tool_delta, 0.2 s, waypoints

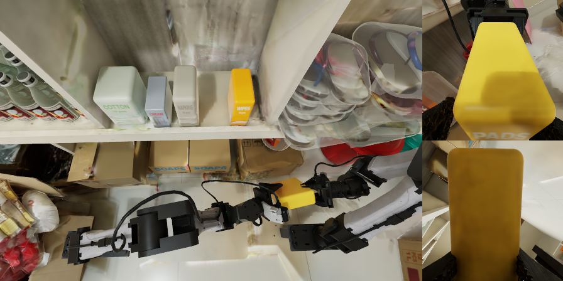R 334 693 101, -93 35 -4, 24 52 -82, 42. L 260 694 93, 91 17 37, 24 53 -82, 74. Camera 1038, 1 92 40, 100 -1 0

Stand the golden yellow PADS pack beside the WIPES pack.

R500500501500501500458 L490507500497496502426
